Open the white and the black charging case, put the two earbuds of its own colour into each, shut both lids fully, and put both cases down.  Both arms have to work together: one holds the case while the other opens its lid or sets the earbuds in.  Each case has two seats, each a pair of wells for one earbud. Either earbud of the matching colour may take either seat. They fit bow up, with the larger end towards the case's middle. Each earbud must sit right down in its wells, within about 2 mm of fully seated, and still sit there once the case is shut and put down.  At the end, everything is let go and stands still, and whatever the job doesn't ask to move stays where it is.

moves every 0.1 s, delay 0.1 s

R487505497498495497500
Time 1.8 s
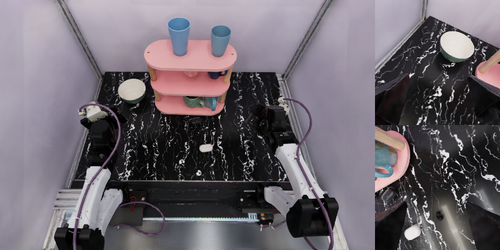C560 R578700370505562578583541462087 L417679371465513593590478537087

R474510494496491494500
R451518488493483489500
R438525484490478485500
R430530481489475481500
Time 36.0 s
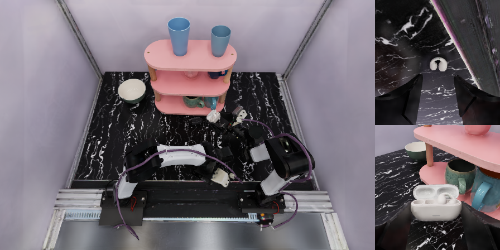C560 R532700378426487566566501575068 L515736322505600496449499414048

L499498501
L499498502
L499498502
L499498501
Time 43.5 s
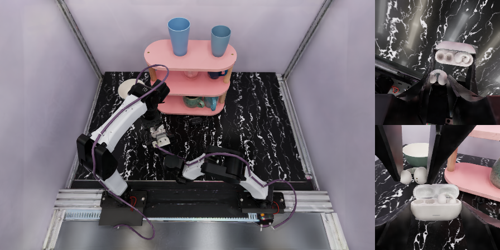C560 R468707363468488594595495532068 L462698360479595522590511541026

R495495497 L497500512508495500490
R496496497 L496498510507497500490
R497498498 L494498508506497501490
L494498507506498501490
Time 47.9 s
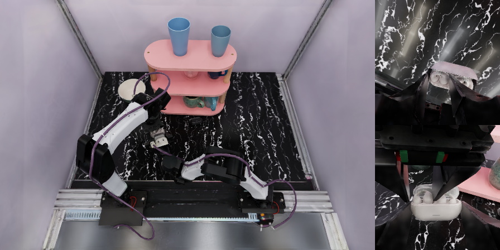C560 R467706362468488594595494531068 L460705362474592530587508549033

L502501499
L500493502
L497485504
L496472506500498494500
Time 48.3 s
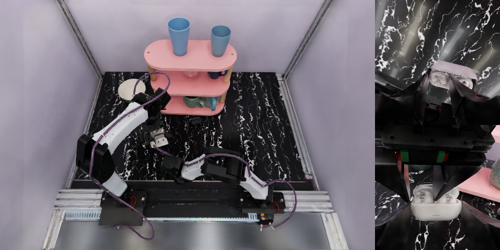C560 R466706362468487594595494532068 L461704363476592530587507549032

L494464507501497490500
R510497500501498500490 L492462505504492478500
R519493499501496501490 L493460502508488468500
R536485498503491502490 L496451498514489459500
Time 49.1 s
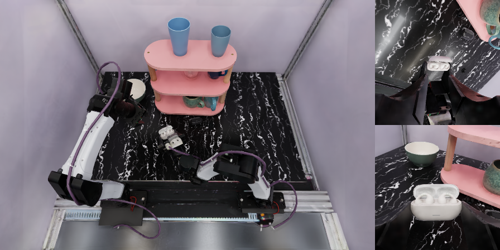C560 R484701361454485587589492546068 L458678363523583552560446559032

R564446483508474514490 L543458518532507451500
R551448470509470513490 L553469526531509454505
R541450460509468512490 L557474533531509457505
R526454450509467510490 L559477526530510460507
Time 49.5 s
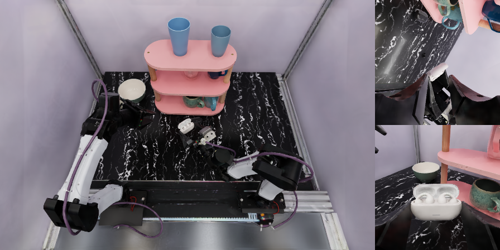C560 R504683356439469573577500564068 L469676366553555565531417546036

R516463445507468507490 L561478514530512461500
R507481453504473502490 L556477489529514460505
R503497463501478498490 L550476467528517458500
R499512480497487495490 L544473450525518459500
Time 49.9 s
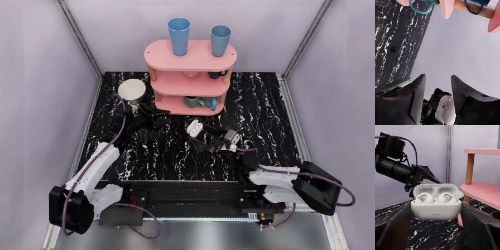C560 R510665341427452548556498583068 L485681365571528564507406533041

R498522492495493493490 L538467437523518461500
R498523500494497493490 L534459444521513469500
R500522503494500494490 L528452458519507477500
R502519505495501495490 L512451485517499484500
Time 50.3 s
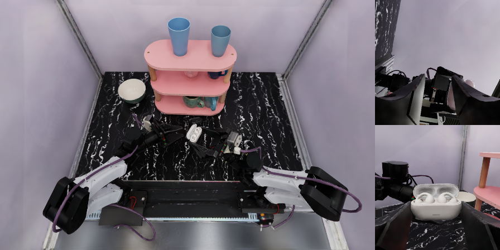C560 R508666338422454542549497587068 L499681347587502549488404526041

R503517505495502496490 L500464501513495490500
R503514505496502497490 L494476508509494493500
R502508503497502499490 L495482507507495495500
R502502502 L495483506507496496500
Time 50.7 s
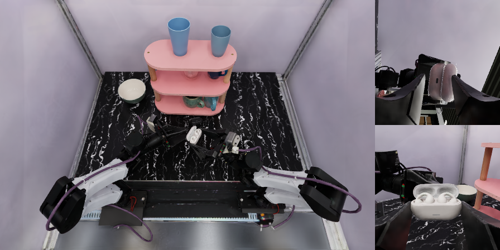C560 R509671338420459544549498587068 L500676345586495550482404521041

R502499501 L496484505507496497500
R501498501 L496486504506497497500
R501498501 L497488503506497498500
L498491502505498499500
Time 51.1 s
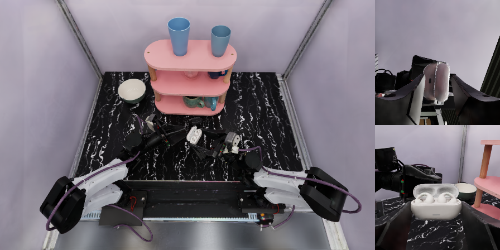C560 R509671339421459545550499587068 L500674346585492552479404518041

L499494501503499499500
L500497500
hold
hold
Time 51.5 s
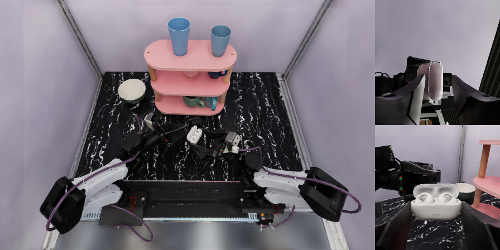C560 R509671339421459546551499586068 L499671347584488553477404514041

L501502500
L501502500
L500502500
hold
L500502500
L501502500
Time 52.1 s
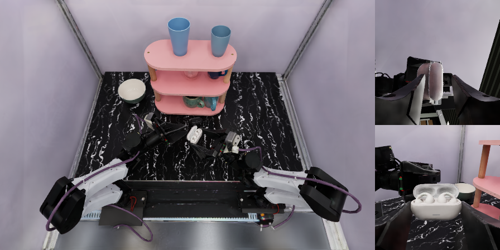C560 R509670339421459546551499586068 L499671347584488553477404514041

L501502500
L501502500
L501502500
L501502500
L500502500
L500502500
L504501498
L508500496500500501500
L510499494
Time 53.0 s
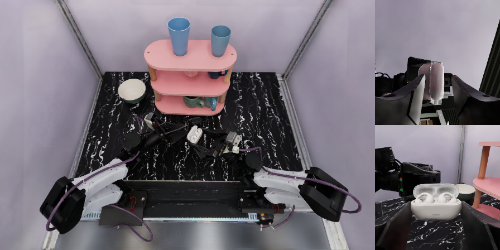C560 R509670339422458546551499586068 L499671347584488553477404514041

L511499494
L509501495
L508501497
L508501496
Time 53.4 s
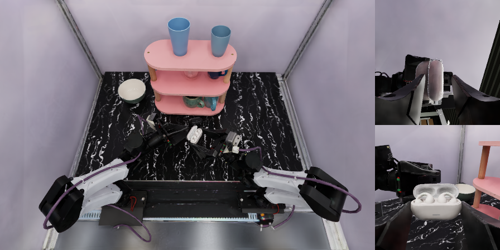C560 R509670339422458546551499586068 L502670345584488552477404513041

L508500496
L506501498
L503502499
L502503501
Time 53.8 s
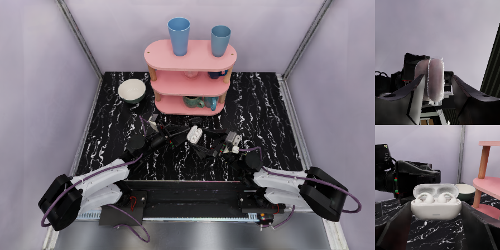C560 R509670339422458546551499586068 L504670344584488553477403513041

L502503500
L502503499
L502503499
L502503499
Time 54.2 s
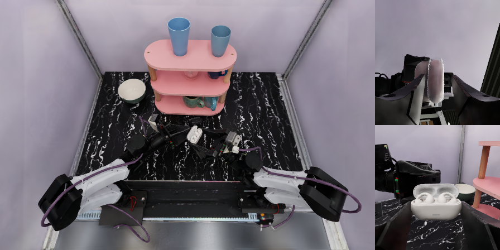C560 R509670339422458546551499586068 L504670344584488553478403513041

L501502500
hold
hold
hold
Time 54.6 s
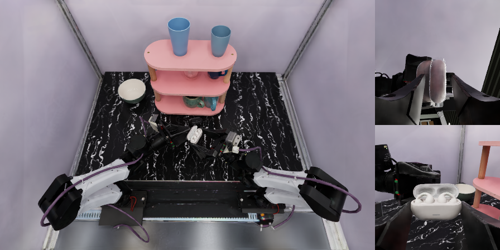C560 R509670339422458546551499586068 L504671344584489554479403514041

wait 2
L500499499501500501476
L500499499501500501476
L500499499500500501482
L500500499500501500495
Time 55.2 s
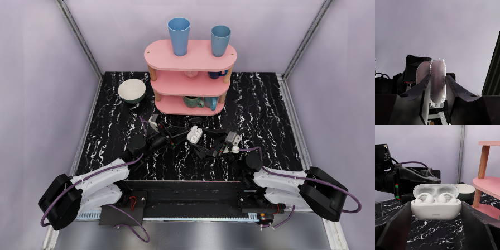C560 R509670339422458546551499586068 L504670344584489554479403513023

L500500499500501500495
L500500499500501500495
L500499499503500504505
L500498499505500509500
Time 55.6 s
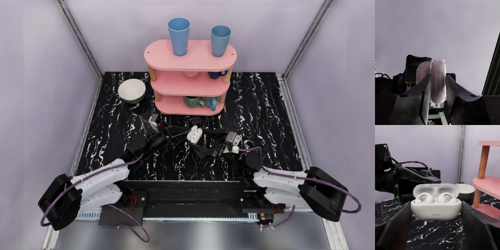C560 R509670339422458546551499586068 L504670344584490554479403513023

L501497498509500515500
L502496498511500519500
L503497496513501523500
R499503501 L503499496514501525500
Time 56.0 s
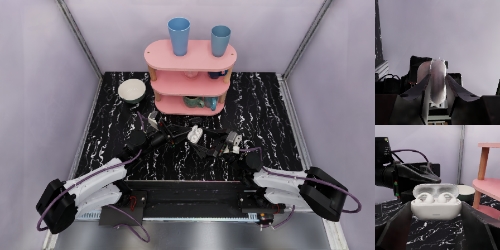C560 R509669339422457546551499586068 L505668344584498554495400504023

R499503501 L503500497514500526500
R499504501 L503501497514500526500
R498505500 L503502497515500527500
R498505500 L503502496515500527500
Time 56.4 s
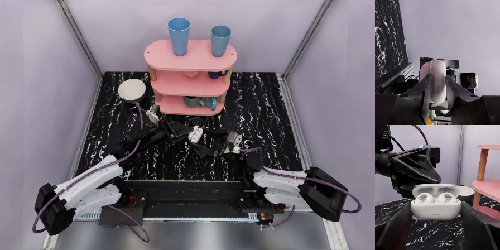C560 R510669339423456546551499586068 L506667343583511554520402490023

R498505500 L503502496515500527500
R499505501 L504503497515501527500
R499504501 L504503497515501528500
R499504502 L504504497515501528500
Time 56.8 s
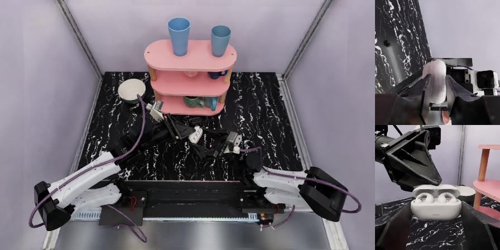C560 R509669339422457545551499586068 L507666342578524557544414475023

R500504502 L504504497515501529500
R500503501 L505504497515500529500
R499503501 L505503496516500529500
R499502500 L505503496516500529500
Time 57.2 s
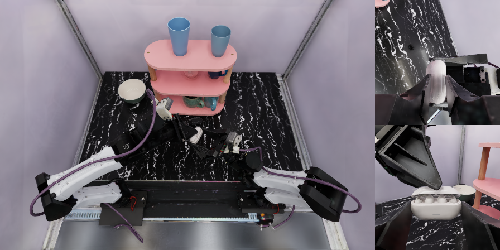C560 R509670339422458546551499586068 L508666342569536562567436463023

L505503496516501530500
L505503496517501530500
L505503496517501531500
L505503496518500531500
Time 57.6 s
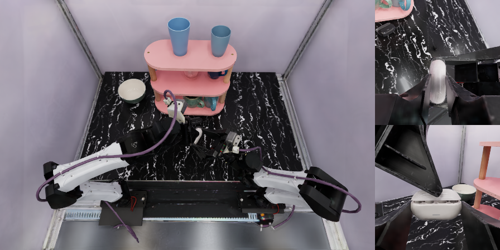C560 R509670339421458545550499586068 L509666341557545569582466454023

L504502497513500522500
L502501498508500513500
L501501499503501504500
R501499501 L502501499
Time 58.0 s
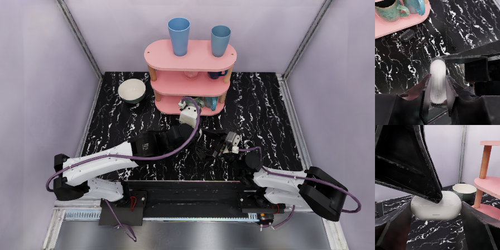C560 R509671339421459545550499587068 L510667340549547574586488451022

R502498501 L502500499
R502498501 L502500499
R501498501 L502500499
R501498500 L502500499
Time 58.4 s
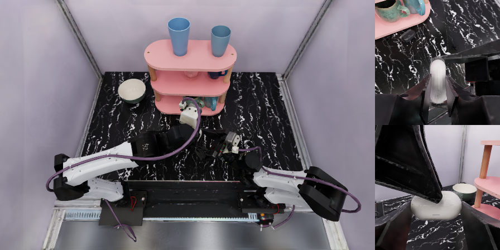C560 R509671339421459545550499587068 L510667340549547574586488451022

R501498500 L502500499
R501498500 L502500499
R501498501 L502500499
R501498501 L502500499
R501498501
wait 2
R501498500
R501498500
hold
R501498501
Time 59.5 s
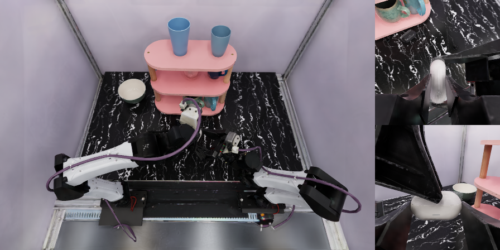C560 R509671339421459545550499587068 L510667340549547574586489450022

R501498501
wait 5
L501500500500500500522
L501500500500500500522
L500500500500500500518
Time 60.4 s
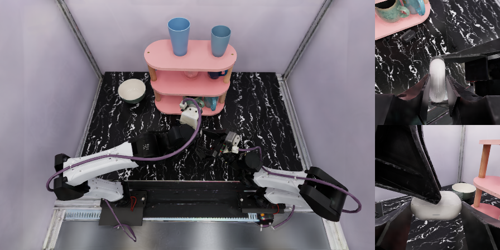C560 R509671339422459547552500586068 L511667339550547573586488449034

R498498496502497500490 L497499504
R498498495502496500490 L496499505
R498498495502496500490 L496499504
R498498495502497500490 L496499504
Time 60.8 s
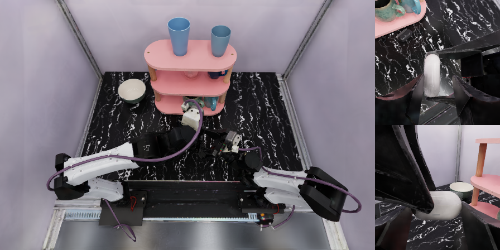C560 R509671340422459548552500585068 L512667338551547572585488448043

R499498496 L495489504499498499500
R500498498 L493478505499498497500
R500498499 L494475509498496498500
R501498499 L495483511498494501500
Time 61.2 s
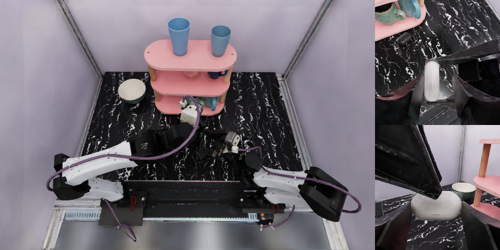C560 R509671339421459546551499586068 L512661340552544573585485449043

R505506510495504497490 L498502514497491505500
R508515521489509492490 L500516516497489508500
R521533535479517484490 L498524517498488509500
R530547544471523478490 L497524518499487508500
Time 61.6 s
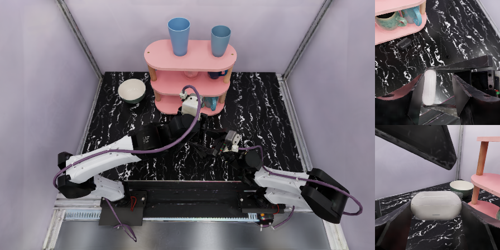C560 R510672341421463549553500585068 L514658343548545576587483455043

R549563540464528474490 L494518515500489506500
R562577532459531471490 L493513513500490504500
R574588521455532470490 L494512514501490504500
R580591515454533470490 L495514515501489504500
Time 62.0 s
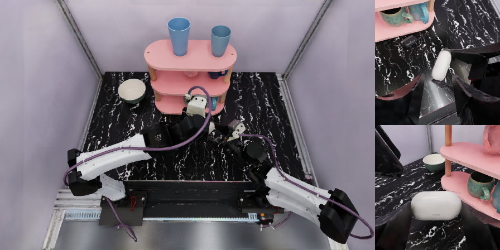C560 R527682353436495576576507565068 L515663347540547579591486462043

R583593511453532471490 L498524523502485505507
R585593507454532472490 L501531529503482505507
R586588498454531476490 L501541540505477505505
R584582490455530479490 L501548547506475505500
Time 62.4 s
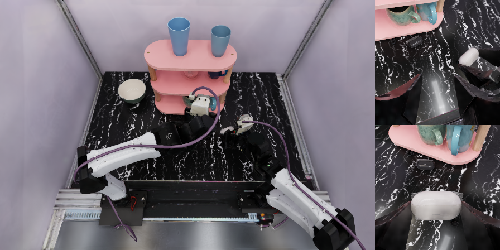C560 R548701359463534586593506537068 L517669352530548583595489471049

R580569476457529485490 L498558558507473506511
R576558465458528490490 L494567565508472506511
R557549463467522494490 L488572568508472506519
R538546465474516497490 L483573568509474505511
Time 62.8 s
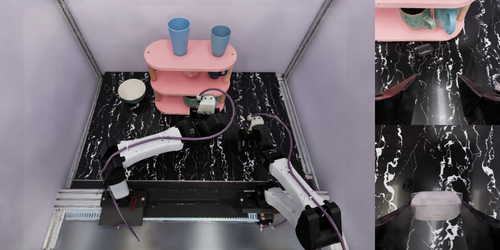C560 R577723354500573568600500500068 L520690371504545589600496497062

R516546473482507499490 L473571563509476505519
R506548479488503500490 L465569560509477504512
R503541485492502500490 L469564550508480504514
R502527493497502500490 L477561542507483503506
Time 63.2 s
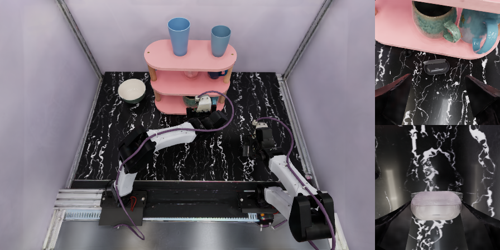C560 R580736348504583556600498496068 L513713390483540590598501518082

R501515500 L492551529506489503500
R501512501 L503541520505494502500
R501512497 L505519512505496500500
R501511494 L502501508505497500500
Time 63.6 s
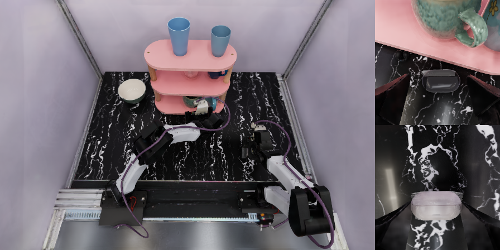C560 R580738349504582558600499496068 L513729396476539589597503524085

R501508494 L496494504504497501500
R501507494 L494494503503497502500
R501508492497501500490 L492496501502497503500
R501508491497501500490 L491497500502497504500
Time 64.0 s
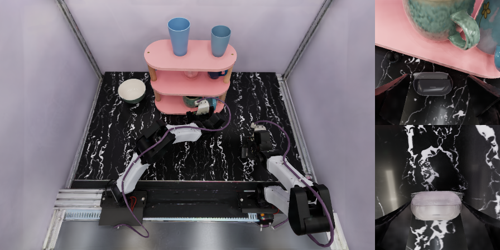C560 R580739350504581559600499496068 L514729398477537590597499525085

R501508492497501500490 L492498500501497504500
R501505494 L493499500500498503500
R501503497 L495500499
R501503497 L496501499
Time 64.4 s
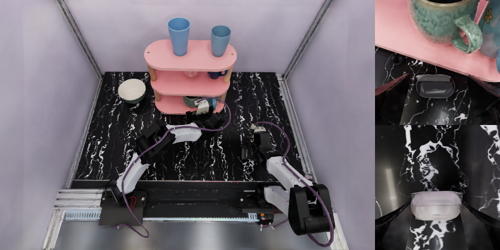C560 R580740348504582558600499495068 L513728398475535590596500527085

R501502497 L497502499
R501502497 L498502499
R501502497
R501502497
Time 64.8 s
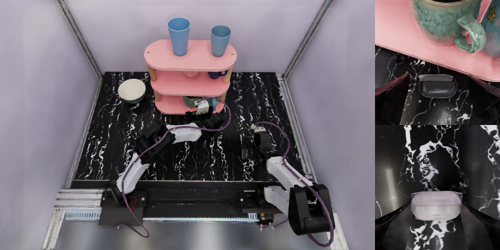C560 R580740348504582558600499495068 L512728398474535590596502527085

R501502497
R501502497
R501502497
R500502497
R500502497
R500502497
R501502497
R500502497
R500502497
R501502497
R501502497
R500502497499500500519
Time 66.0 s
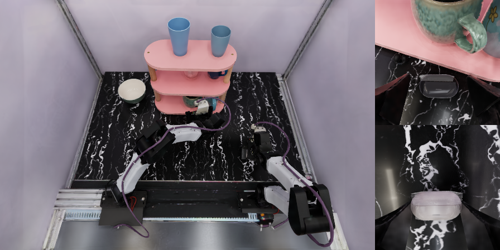C560 R580740348504582558600499495068 L512728398473535590596502528085

R500502497499500500519
R500502497499500500518
hold
hold
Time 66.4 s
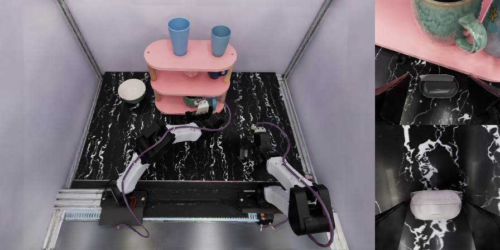C560 R580740348504582557600499494085 L512728398473535590596502528085

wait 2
L501508499
L501515498500501499500
L501520498
L500520497
L499523496
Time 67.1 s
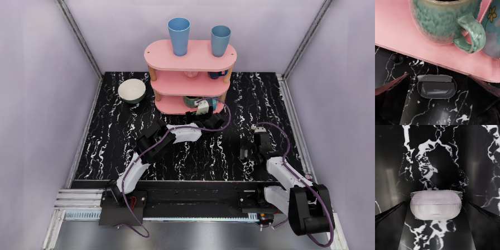C560 R580740348504582557600499494085 L513730398474535590596501527085

L499521496
L499520496
L498521496
L498521496
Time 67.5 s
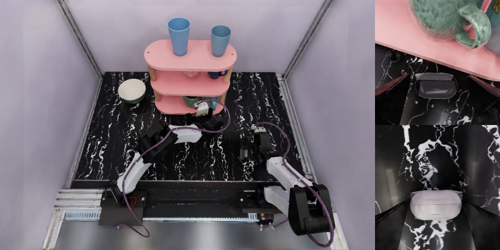C560 R580740348504582557600499494085 L513733398474535590596500527085

L498521496
L498519496
L498515495
L498513495
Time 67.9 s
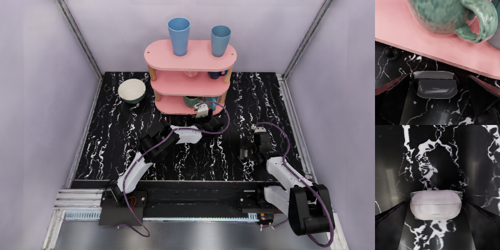C560 R580740348504582557600499494085 L513736399474535590596500527085

L498511496
L498511495
L498511495
L498510496
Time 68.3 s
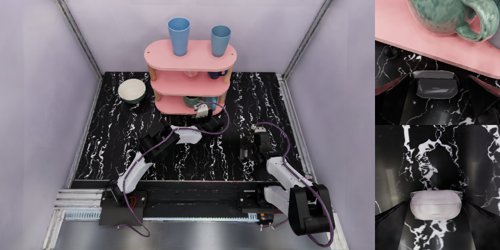C560 R580740348504582557600499494085 L513737398474535590596501527085

L499507497
L501503498
hold
L502499499
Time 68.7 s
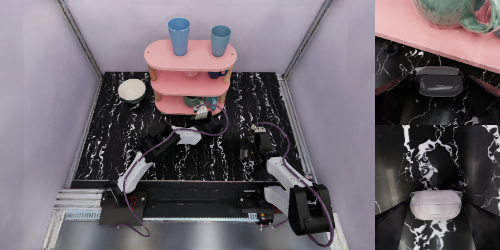C560 R580740348504582557600499494085 L512739398474536590596502527085

hold
L501499499501501500460
L500499500501501500460
L500499500500501500460
